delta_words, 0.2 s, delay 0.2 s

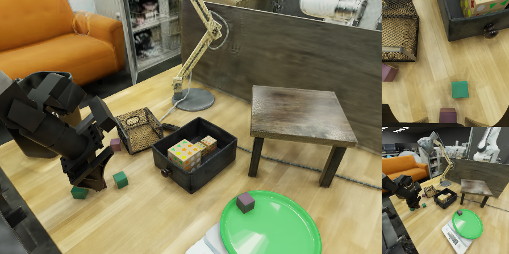R -225 440 393, 45 85 26, 50 0 -87, 56. Camera 468, -1 60 80, 100 2 0

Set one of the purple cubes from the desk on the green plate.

R right 4 down 9 tipnear 1 tipleft 1 open 1
